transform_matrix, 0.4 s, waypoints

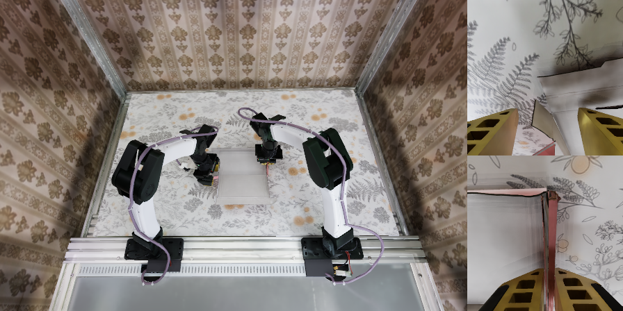R 335 -105 22, -1 1 -100, -1 -100 -1, 5. L 276 112 22, -9 -25 -97, 97 -26 -2, 50. Camera -169 0 946, 50 3 -86, 0 -100 -3
right matrix: 1.000 -0.005 -0.005 0.335 -0.005 -1.000 0.005 -0.105 -0.005 -0.005 -1.000 0.022; gripper: 0.005
left matrix: 0.247 0.965 -0.085 0.276 0.933 -0.261 -0.248 0.112 -0.261 -0.018 -0.965 0.022; gripper: 0.050

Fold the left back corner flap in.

right matrix: 1.000 -0.005 -0.004 0.335 -0.005 -1.000 0.006 -0.105 -0.004 -0.006 -1.000 0.022; gripper: 0.001
left matrix: 0.247 0.966 -0.080 0.278 0.932 -0.260 -0.252 0.110 -0.264 -0.013 -0.964 0.022; gripper: 0.046
